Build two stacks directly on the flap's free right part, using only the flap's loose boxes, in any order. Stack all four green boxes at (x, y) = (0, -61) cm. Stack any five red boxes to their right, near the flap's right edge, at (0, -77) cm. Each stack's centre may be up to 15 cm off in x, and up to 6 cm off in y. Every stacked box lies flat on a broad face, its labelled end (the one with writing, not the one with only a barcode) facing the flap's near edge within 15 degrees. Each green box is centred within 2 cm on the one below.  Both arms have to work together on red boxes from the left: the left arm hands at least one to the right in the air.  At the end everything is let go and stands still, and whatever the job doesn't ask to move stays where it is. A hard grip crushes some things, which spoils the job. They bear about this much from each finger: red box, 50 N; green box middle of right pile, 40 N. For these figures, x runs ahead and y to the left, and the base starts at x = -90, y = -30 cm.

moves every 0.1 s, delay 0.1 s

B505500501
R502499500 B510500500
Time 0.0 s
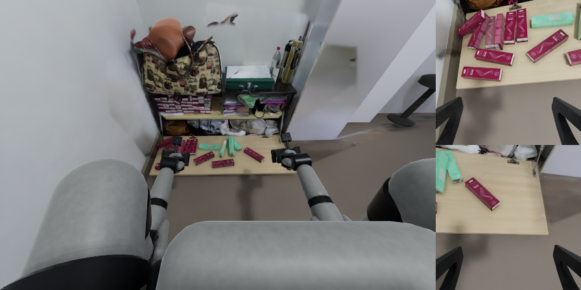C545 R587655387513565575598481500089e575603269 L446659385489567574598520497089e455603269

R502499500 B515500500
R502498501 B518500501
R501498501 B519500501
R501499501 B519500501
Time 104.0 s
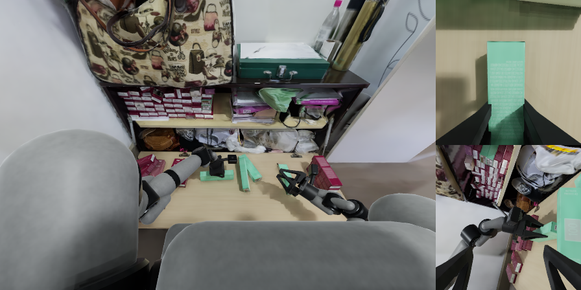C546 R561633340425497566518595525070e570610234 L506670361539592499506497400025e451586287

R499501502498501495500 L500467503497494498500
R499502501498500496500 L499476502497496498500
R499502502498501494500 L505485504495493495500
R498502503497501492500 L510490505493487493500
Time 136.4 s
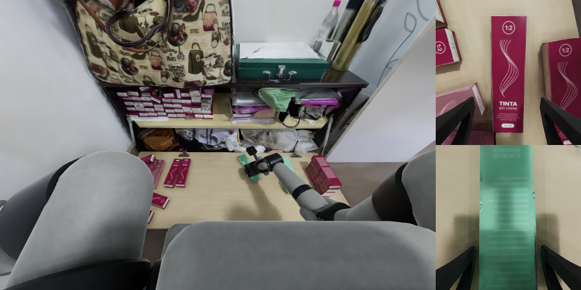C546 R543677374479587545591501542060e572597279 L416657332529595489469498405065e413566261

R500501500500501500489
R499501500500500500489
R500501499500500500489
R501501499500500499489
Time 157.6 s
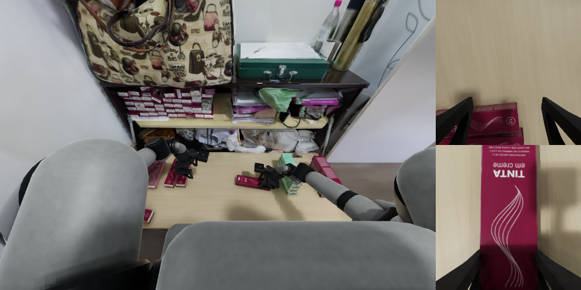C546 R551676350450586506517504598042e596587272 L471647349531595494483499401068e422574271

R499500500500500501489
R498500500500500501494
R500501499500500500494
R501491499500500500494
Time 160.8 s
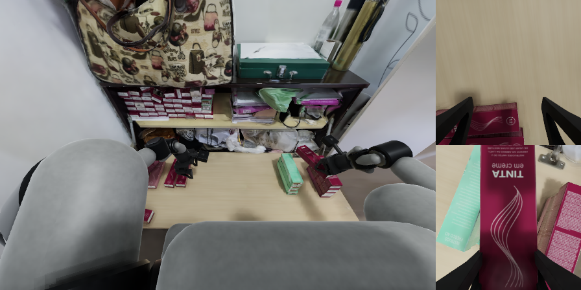C546 R609635348484588545594500533042e618572246 L471647349531595494483499401068e422574271

R504496503501513501500
R506496503501518500500
R505497503501519500500
R504498503502517501500
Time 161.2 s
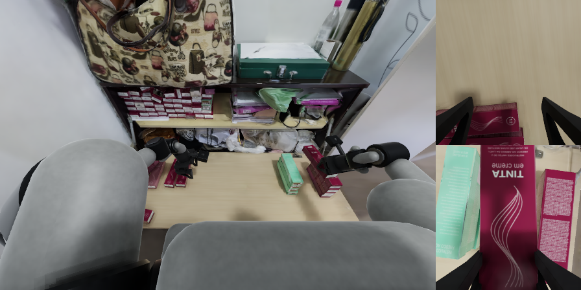C546 R612635348498588547600498509042e611582247 L471647349531595494483499401068e422574271

R502497504502510501500
R501498502501503501500
R500498501
R501498501
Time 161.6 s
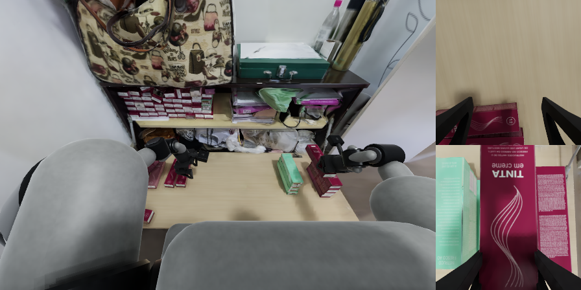C546 R612634349500587549600499500042e607588247 L471647349531595494483499401068e422574271

R501498501
R501498501
R501499501
hold
hold
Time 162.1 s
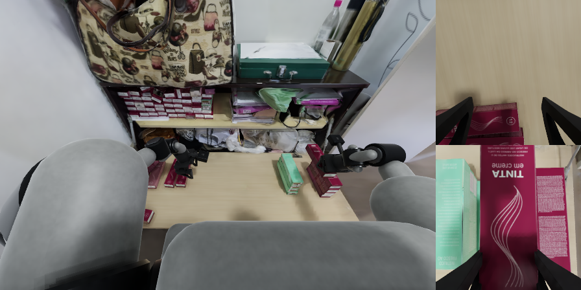C546 R612634349501587549600499500042e607587248 L471647349531595494483499401068e422574271

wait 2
R507503500
R514505500
R520506500
R520508499
R519508499
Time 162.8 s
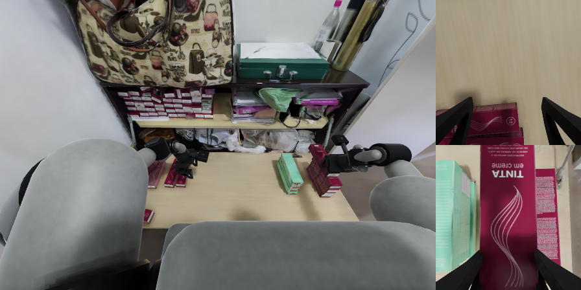C546 R617635350499587549600501500042e609585248 L471647349531595494483499401068e422574271

R518509498
R515510497499500500500
R514511497
R511513497
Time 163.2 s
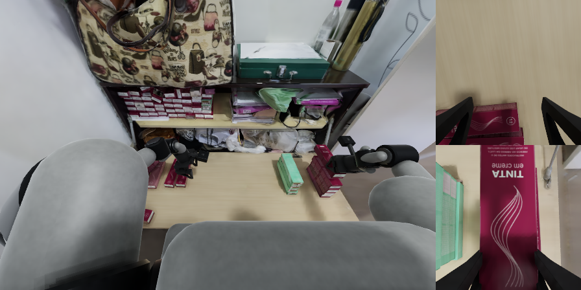C546 R624636350499587549600501500042e611582248 L471647349531595494483499401068e422574271

R508514497
R504514498
R503514497
R501513498
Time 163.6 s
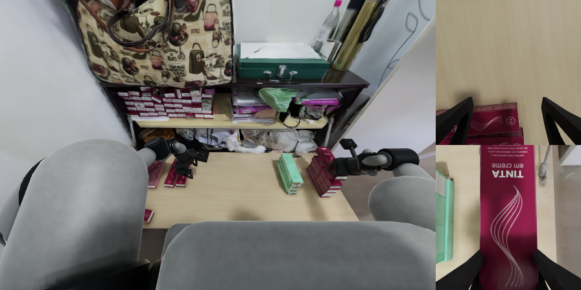C546 R627640349500587549600501500042e612581248 L471647349531595494483499401068e422574271

R501512498
R499512498
R499510498
R498507498500500500529
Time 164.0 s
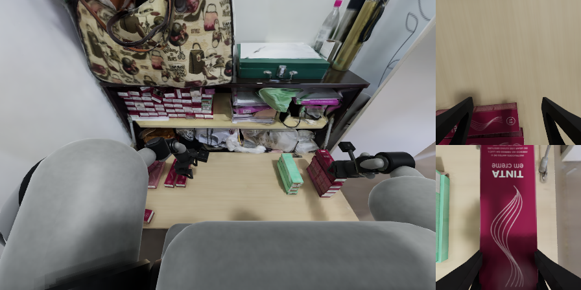C546 R628644349500587548600500500042e612581248 L471647349531595494483499401068e422574271

R499505499500500500529
R499505499500500500518
R499504499
R499504498
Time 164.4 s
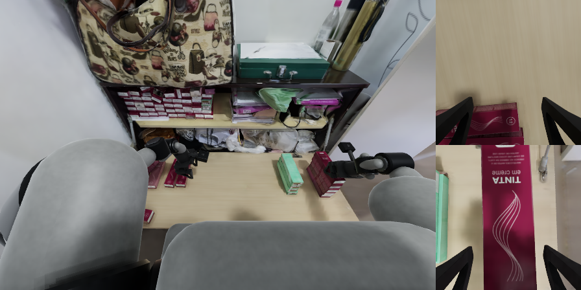C546 R628644349500587549600500500069e612581248 L471647349531595494483499401068e422574271

R499504498
R499503499
R498491495
R498480491
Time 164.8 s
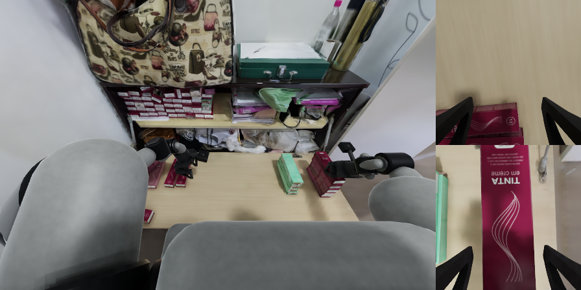C546 R628644349500587549600500500069e612582247 L471647349531595494483499401068e422574271

R489469489502500500500
R479467489504500500500
R471475494505500501500
R469488497504500501500
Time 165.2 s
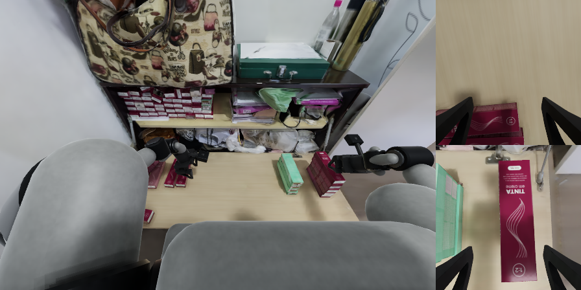C546 R622628347501583555600498500069e610585242 L471647349531595494483499401068e422574271

R471493499504500501500
R478492501504500501500
R487496499
R490497499502500500500
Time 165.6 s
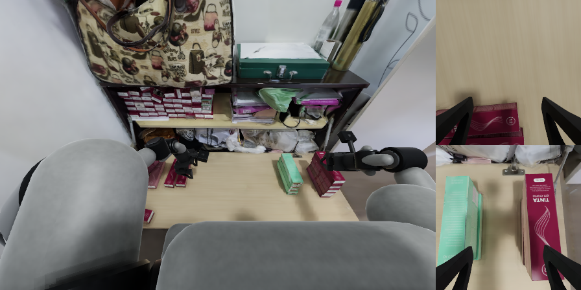C546 R613625348500581559600500500069e606589241 L471647349531595494483499401068e422574271

R489496500503500500500
R489496500
R492497499502501500500
R492497500
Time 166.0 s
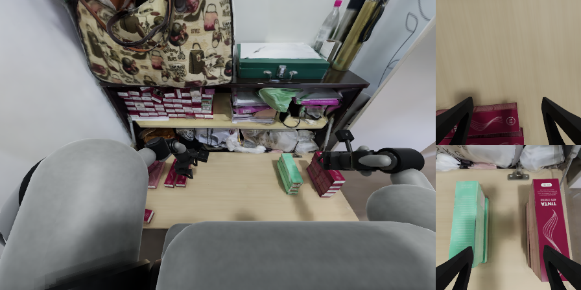C546 R610623348500578562600500500069e604591240 L471647349531595494483499401068e422574271

R491498500502500501500
R492499499
R491498499501499500500
R494500499e493507499
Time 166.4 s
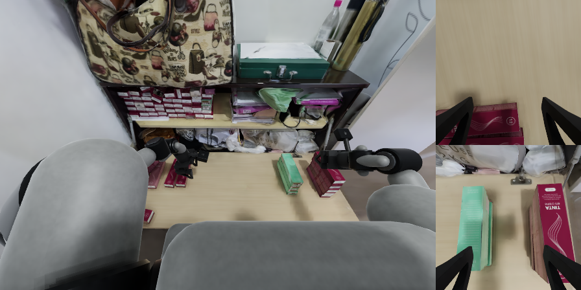C546 R607621349500577564600500500069e602593240 L471647349531595494483499401068e422574271

R496502498e493507499
R498503498
hold
hold
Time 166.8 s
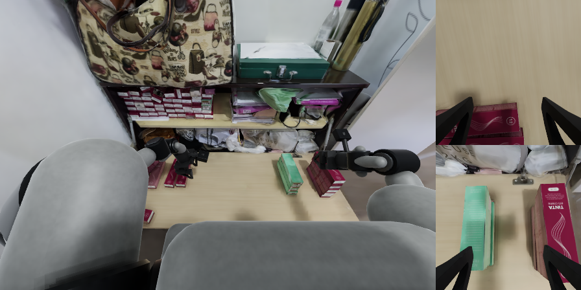C546 R606622348500577564600500500069e600595240 L471647349531595494483499401068e422574271

hold
hold
hold
hold
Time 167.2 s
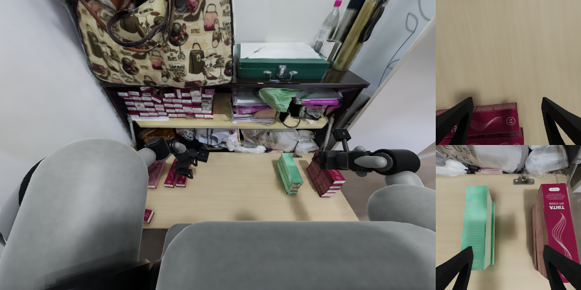C546 R606622348500577564600500500069e600595240 L471647349531595494483499401068e422574271

hold
hold
hold
hold
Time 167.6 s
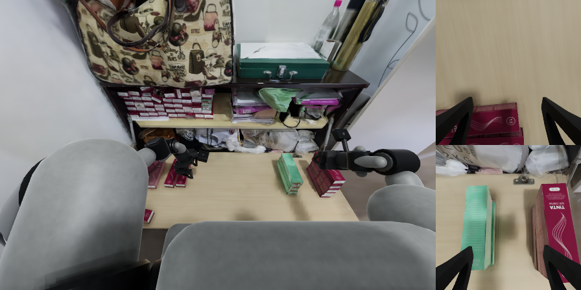C546 R605622348500577564600500501069e600595240 L471647349531595494483499401068e422574271

hold
hold
hold
hold
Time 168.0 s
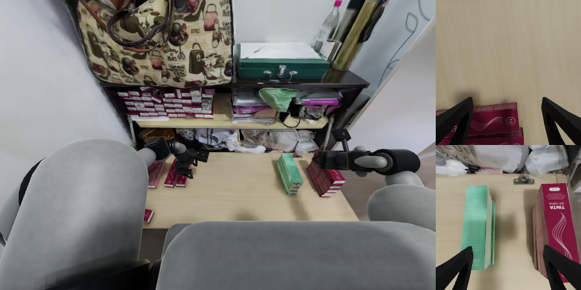C546 R605622348500577564600500501069e600595240 L471647349531595494483499401068e422574271

done
